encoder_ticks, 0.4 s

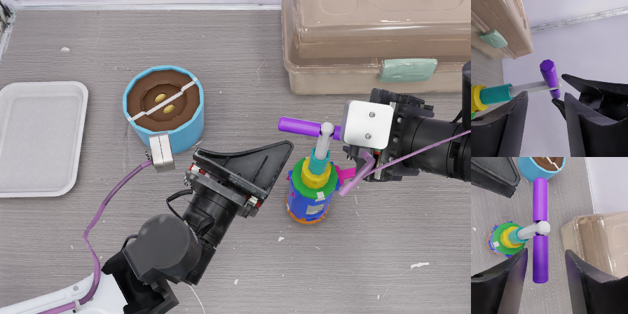R joints 23 69 75 -40 -32 -55, 295 -112 304, 44 76 -47, 84 -17 51, 45. L joints -56 78 35 50 -28 -77, 277 -16 276, 88 -47 10, -17 -10 98, 43. Camera 0 8 856, 42 4 -90, 2 -100 -4
2307,2836,2904,1592,1687,1421,45,1414,2933,2441,2617,1731,1176,43

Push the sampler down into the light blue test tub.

2292,2824,2904,1542,1668,1401,46,1391,2950,2429,2568,1765,1584,54
